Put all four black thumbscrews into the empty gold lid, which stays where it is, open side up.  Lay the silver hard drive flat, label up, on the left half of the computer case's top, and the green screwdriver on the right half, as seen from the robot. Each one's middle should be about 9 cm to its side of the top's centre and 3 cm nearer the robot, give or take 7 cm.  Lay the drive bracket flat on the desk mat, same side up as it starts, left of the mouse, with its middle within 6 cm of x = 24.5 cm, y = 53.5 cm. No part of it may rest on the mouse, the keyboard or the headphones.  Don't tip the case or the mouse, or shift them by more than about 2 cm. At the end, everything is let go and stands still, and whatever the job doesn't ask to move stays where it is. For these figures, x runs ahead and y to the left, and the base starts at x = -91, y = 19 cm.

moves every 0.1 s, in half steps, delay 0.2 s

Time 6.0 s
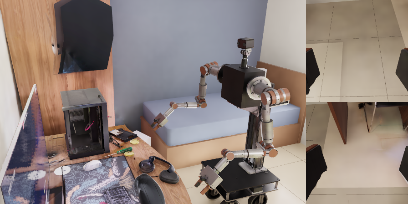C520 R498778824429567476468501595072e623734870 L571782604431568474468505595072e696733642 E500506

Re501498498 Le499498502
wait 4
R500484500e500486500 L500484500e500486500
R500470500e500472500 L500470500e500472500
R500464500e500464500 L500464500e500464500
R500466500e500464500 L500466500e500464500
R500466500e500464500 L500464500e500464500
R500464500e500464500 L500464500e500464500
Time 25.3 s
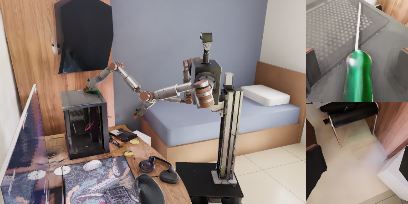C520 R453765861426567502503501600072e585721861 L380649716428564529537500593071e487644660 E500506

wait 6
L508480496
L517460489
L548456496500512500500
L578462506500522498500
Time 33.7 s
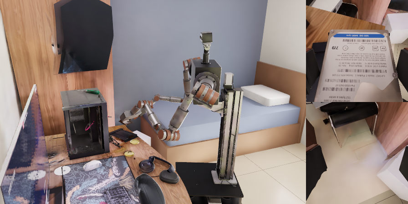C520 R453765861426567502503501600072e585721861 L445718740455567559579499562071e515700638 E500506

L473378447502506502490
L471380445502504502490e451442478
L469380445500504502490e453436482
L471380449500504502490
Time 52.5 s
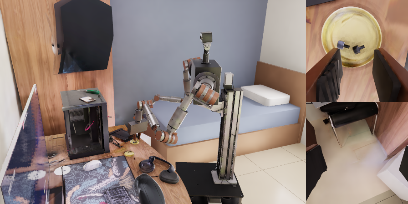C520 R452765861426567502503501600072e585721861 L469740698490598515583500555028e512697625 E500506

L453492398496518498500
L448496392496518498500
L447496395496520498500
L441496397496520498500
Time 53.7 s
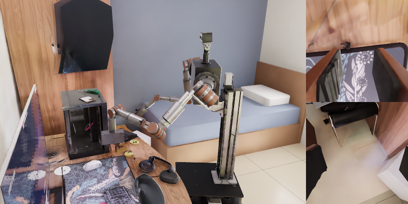C520 R452765861426567501503501600072e585721861 L432737648497599511598500521027e499673604 E500506

L496498500
hold
hold
hold
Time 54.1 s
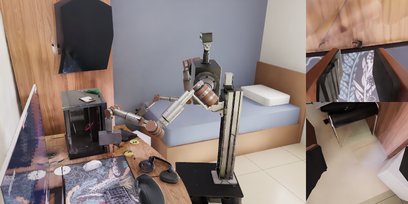C520 R452765861426567502503501600072e585721861 L429737647498599511598500520027e498672606 E500506

L500518502
L500536502
L502542502
L500538502
L500530502
L502522500
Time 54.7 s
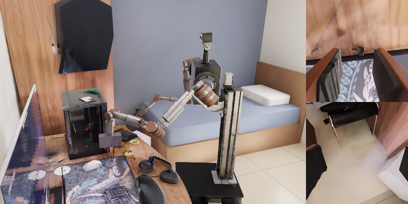C520 R452765861426567502503501600072e585721861 L428744648497599511598500520027e498674607 E500506

L502510500498500500479
L500504500498500500479
L500500500500500500493
L500500500500500500493
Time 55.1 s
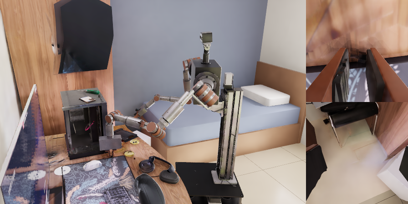C520 R452765861426567502503501600072e585721861 L428747648497599511598500520015e499675608 E500506

L500500500500500500493
L500478502
L500456500
L498456502
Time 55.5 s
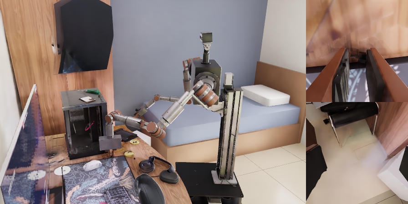C520 R452765861426567502503501600072e585721861 L429747648498599510598500520015e498675608 E500506

L498462500
L498478500
L498494500
hold
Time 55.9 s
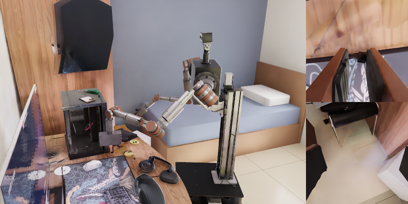C520 R452765861426567502503501600072e585721861 L429739649498599510598500520015e498673607 E500506

hold
L520498503
L540496506500496500490
L569496511500492500490
L589492516500490500490
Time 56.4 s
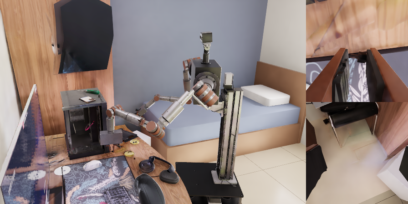C520 R452765861426567502503501600072e585721861 L431738650497599511598500520015e499674605 E500506

L596496539500490500490
L595498563500490500490
L579502592500482498490
L557504609500476500490
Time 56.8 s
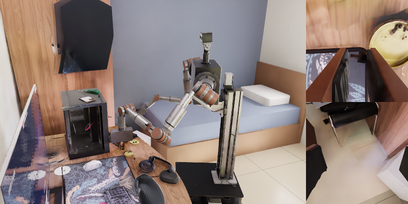C520 R452765861426567502503501600072e585721861 L449736656496599510596501529015e506681600 E500506

L542504620502478500490
L534504623502480500490
L528504619500482500490e499528606
L525504615500484500490e503522606
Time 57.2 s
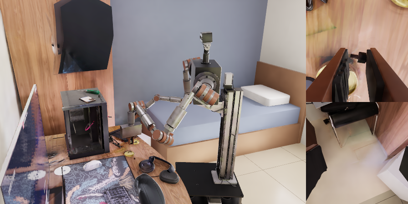C520 R452765861426567501503501600072e585721861 L461737678495599509589500546015e508689614 E500506

L520512591502488500490
L515520563500492500490
L508528532
L505534512
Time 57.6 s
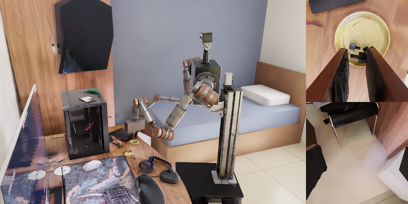C520 R452765861426567502503501600072e585721861 L465740699494599509583500555015e508694632 E500506

L502522500500500500514
L502506500500500498512
hold
hold
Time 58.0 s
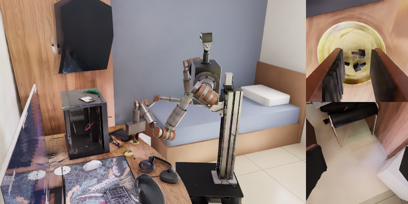C520 R452765861426567502503501600072e585721861 L466745703494599509582500557025e509695635 E500506

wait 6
L500478496
L500456496
L498462458502508502500
L500476418504516504500
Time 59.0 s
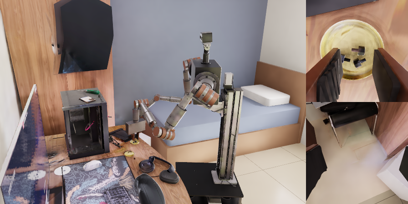C520 R452765861426567502503501600072e585721861 L466742702495600508583500556027e508694633 E500506

L500492388504520502500
L502500378504522502500
L501504372504522502500
L503504370502522502500
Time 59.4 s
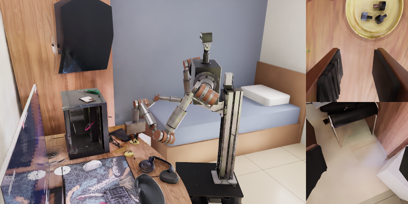C520 R453765862426567502504501600072e585721861 L466737685494599512590500544027e510693617 E500506

L504502374502520502500
L502502382504520502500
L501502402502516502500e540480426
L502502422500512500500e533484446
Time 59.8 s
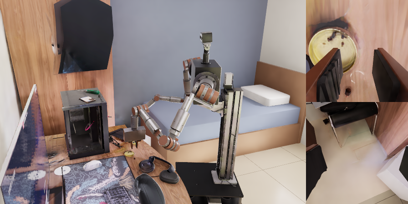C520 R453765861426567502503501600072e585721861 L467738659495598517596500528027e517689593 E500506

L504502452502508500500
L501500470
L501500488
hold
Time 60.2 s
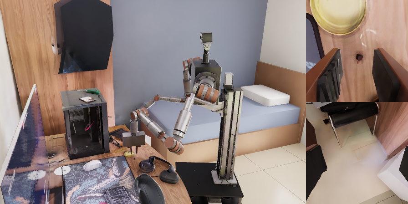C520 R452765861426567501503501600072e585721861 L468738644496598518598500520027e524686582 E500506

hold
hold
L502518504500502500500
L502536510498504500500
L504542508
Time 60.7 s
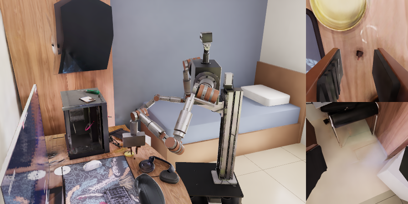C520 R452765861426567501503501600072e585721861 L468738643496598518598500520027e525686581 E500506

L504540506
L504532502
L502524500
L500512500500500500480
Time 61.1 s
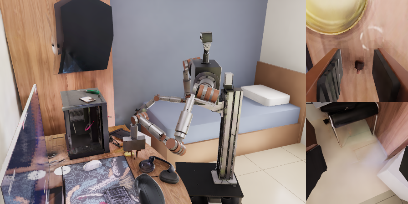C520 R452765861426567501503501600072e585721861 L468746645496598518598501518027e526689582 E500506

L500502500500500500480
L500500500500500500495
hold
hold
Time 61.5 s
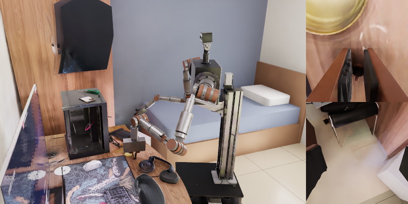C520 R452765861426567501503501600072e585721861 L468748645496598518598501519010e527689583 E500506

hold
L500478500
L500458500
L498454502
L498460500
L498478500
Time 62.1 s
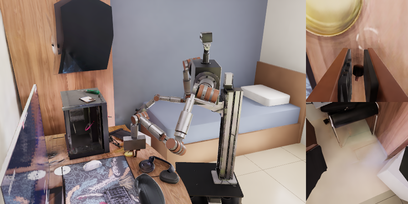C520 R452765861426567501503501600072e585721861 L469744645497598518598500518010e526688583 E500506

L498494500
hold
hold
L499500512500494500500
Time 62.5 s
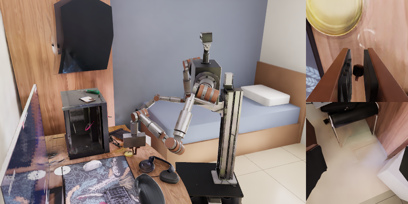C520 R452765861426567501503501600072e585721861 L468740645496598518598500518010e524687583 E500506

L497500522500486500500
L494498540500478500500
L491498557500470500500
L488498575502460500500
L486498587502454500500
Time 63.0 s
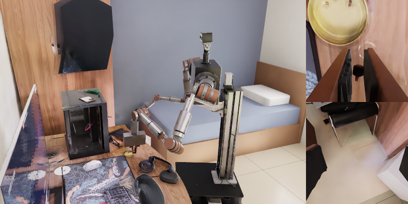C520 R452765861426567501503501600072e585721861 L467740651494598516595501532010e523690588 E500506

L486498595502452500500
L487496597500450500500
L486496595500450500500
L487496597502450502500
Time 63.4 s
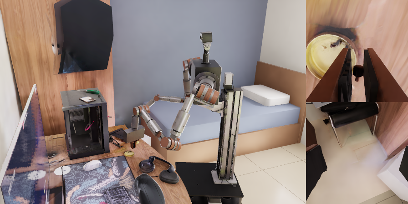C520 R452765861426567501503501600072e585721861 L464740669488598513577500564010e519697606 E500506

L487496597502450502500
L487496597500450500500
L488498587500454500500
L490498579502458500500
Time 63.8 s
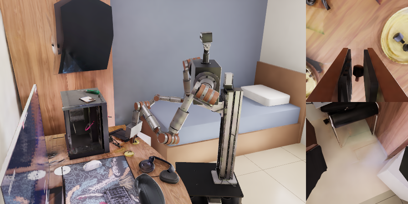C520 R452765861426567501503501600072e585721861 L461739688483598508545501589010e516701628 E500506

L493508556502472500500
L496516540500484500500
L499526518500492500500
L500530508
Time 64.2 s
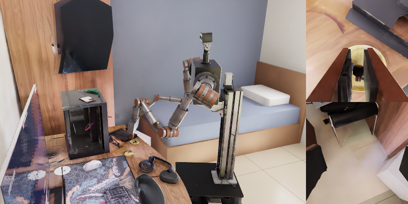C520 R452765861426567502503501600072e585721861 L458741703482598504520500598010e516700645 E500506

L502520500500500498516
L502506500500500498516
L500500500500500500506
hold
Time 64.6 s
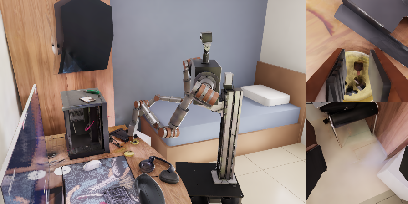C520 R453765861426567502503501600072e585721861 L458745705482598504518499598023e517701647 E500506

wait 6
L500478500
L500458500
L499458512500488500500
L501466522500476498500
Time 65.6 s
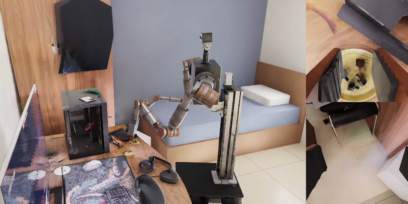C520 R453765861426567502503501600072e585721861 L458743704482598503518500598026e516700647 E500506

L503478526502464496495
L503488524502452494495
L505492524502448494495e494482538
L505492528504450494500e490480533
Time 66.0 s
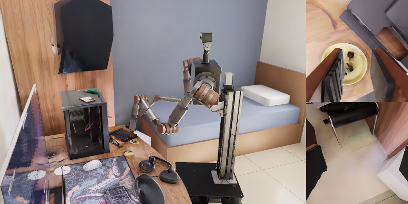C520 R452765861426567502503501600072e585721861 L458737708484599500496500600023e515698655 E500506

L503494528502450494494
L503494530502448494495
L505494528502454494495
L505494526502458494500e485476517
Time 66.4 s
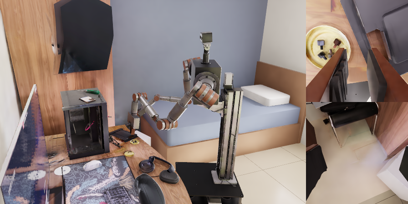C520 R452765861426567502503501600072e585721861 L459736714490599496457499590016e515694663 E500506

L503496520502466496500e478478501
L498496510500476498500
L500498508500484498500
L500498506500492498500
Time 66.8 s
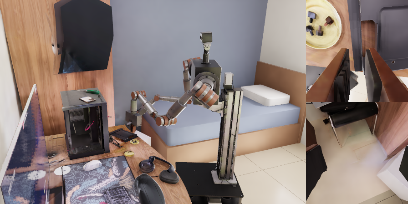C520 R452765861426567502503501600072e585721861 L460735718495600495432500574013e513690668 E500506

Le483492485
Le483494481
L498500496
hold
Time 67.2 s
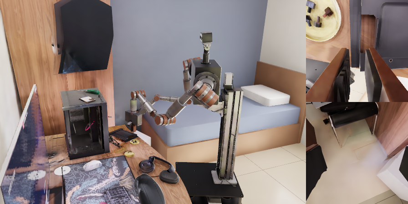C520 R452765861426567502503501600072e585721861 L460735720497600495428501570013e512689669 E500506

hold
hold
hold
L494518494494500506500
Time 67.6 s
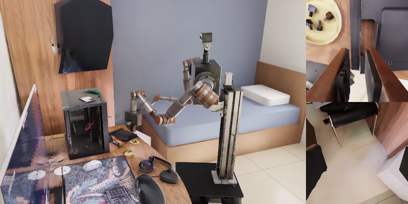C520 R452765861426567502503501600072e585721861 L460735719496600494428501570013e511689668 E500506

L485538489489500515500
L489542487489500513500
L494538490490500508500e491502478
L496530494494500504500e485496477
L498524494
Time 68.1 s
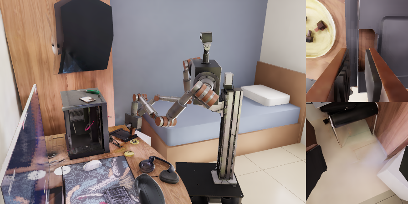C520 R452765861426567502503501600072e585721861 L458742718488599488428500570013e512690667 E500506

L500522498
L500520500
L500512500500500500488e491496488
L500504498500500500488e489494489
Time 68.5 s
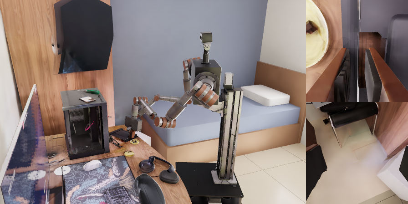C520 R452765861426567502503501600072e585721861 L457747718487598487428500570013e511690664 E500506

hold
hold
hold
hold
